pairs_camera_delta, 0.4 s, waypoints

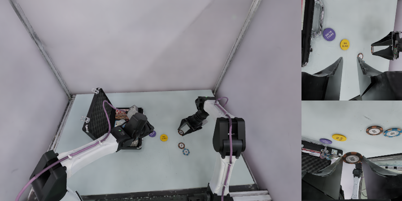R 188 182 881, -43 68 60, 51 73 -46, 39. L -5 149 795, 33 -14 93, 79 -50 -35, 27. Camera 869, 0 -66 -75

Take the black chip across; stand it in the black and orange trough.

R: position x=-111 y=-31 z=-53 rotation rx=-13.3 ry=-1.3 rz=+22.0 grip=-11 | L: position x=+23 y=-15 z=-2 rotation rx=+5.6 ry=+2.2 rz=-8.3 grip=+1
